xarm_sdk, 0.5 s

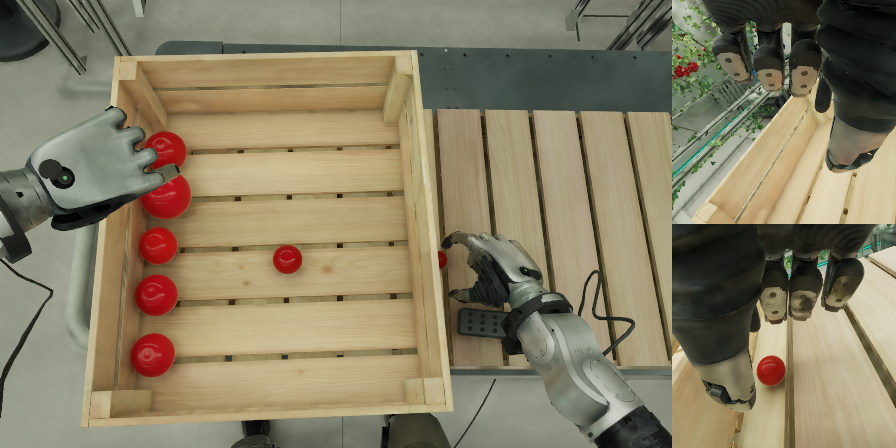R 249 -214 340, 3 43 -90, -99 10 1, 53, tips -10 -71 137, -12 -143 139, 3 -89 86, 15 -87 85, 32 -94 83. L 344 119 519, 24 -3 -97, 40 -91 13, 41, tips -2 75 135, -2 131 137, 9 87 86, 22 90 85, 38 96 78. Camera 138 -24 986, 29 -7 -95, -15 -99 3
right.set_servo_cartesian([248.9, -214.3, 339.7, 179.1, 25.3, -96.2])
right.set_gripper_position(486)
right.move_thumb(-10.1, -71.4, 136.6)
right.move_index(-12.4, -143.0, 138.6)
right.move_middle(2.9, -88.6, 86.2)
right.move_ring(15.4, -87.5, 85.2)
right.move_little(32.4, -93.9, 83.1)
left.set_servo_cartesian([344.3, 118.9, 519.4, 172.5, -11.9, 25.2])
left.set_gripper_position(377)
left.move_thumb(-2.0, 74.6, 135.0)
left.move_index(-2.1, 130.9, 137.1)
left.move_middle(8.6, 87.4, 86.1)
left.move_ring(22.2, 90.2, 84.7)
left.move_little(37.5, 95.9, 78.0)

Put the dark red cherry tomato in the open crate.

right.set_servo_cartesian([255.0, -210.9, 332.2, 179.1, 25.5, -95.9])
right.set_gripper_position(469)
right.move_thumb(-9.8, -72.0, 136.5)
right.move_index(-12.5, -143.5, 138.5)
right.move_middle(2.9, -88.6, 86.1)
left.set_servo_cartesian([344.2, 118.6, 519.5, 172.5, -11.9, 25.2])
left.set_gripper_position(407)
left.move_index(-2.0, 130.4, 137.1)
